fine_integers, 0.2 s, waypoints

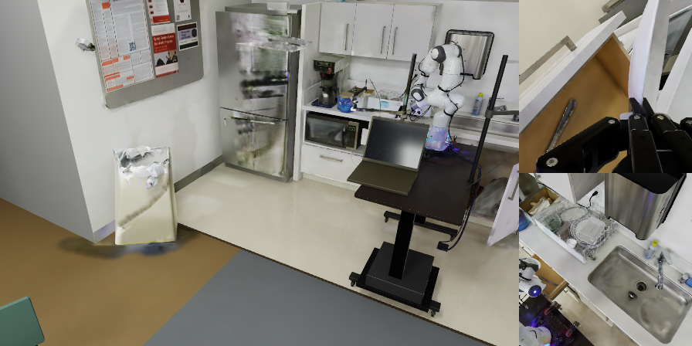R 237 362 99, 12 74 -66, 60 48 64, 4. Camera -3036 -241 1180, 76 45 -46, 51 -86 0
23733,36152,9900,-9388,-25619,-12021,428

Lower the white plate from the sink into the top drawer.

24472,33708,3622,-10453,-25709,-11296,0
